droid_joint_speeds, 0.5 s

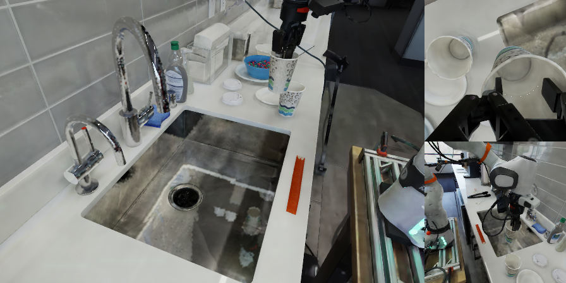R joints -5 -12 -27 -139 -7 128 -8, 389 -254 413, 0 0 -100, 36 93 0, 51. Camera 307 547 693, 27 -74 -61, -93 -38 4

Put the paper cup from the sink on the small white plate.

[-0.06, 0.00, 0.12, -0.03, -0.60, 0.02, 0.45, 0.42]
